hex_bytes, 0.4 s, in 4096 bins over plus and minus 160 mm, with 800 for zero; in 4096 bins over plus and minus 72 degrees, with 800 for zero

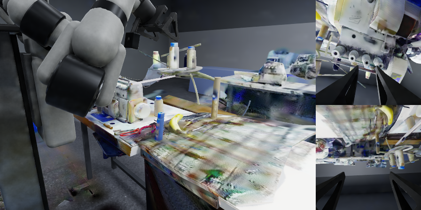R 24 -28 655, 58 62 53, -65 -4 76, 89. L -260 176 1046, 61 55 57, -77 24 59, 34. Camera 388, 0 28 96, 100 0 0

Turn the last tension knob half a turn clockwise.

8008008008008008000327ED87C80F8747F857C9CC
